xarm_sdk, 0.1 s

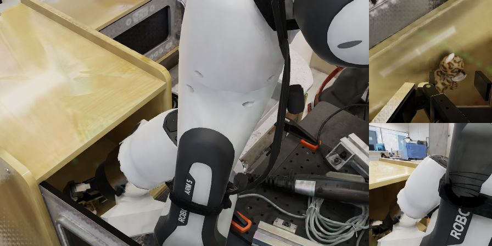R 504 315 284, 57 20 -80, 26 87 41, 57. Camera 34 556 991, 48 -51 -71, -73 -68 0
arm.set_servo_cartesian([504.2, 315.3, 284.4, 152.7, 26.1, 150.3])
arm.set_gripper_position(545)

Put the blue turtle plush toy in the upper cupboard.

arm.set_servo_cartesian([502.1, 314.7, 287.0, 152.8, 26.1, 150.4])
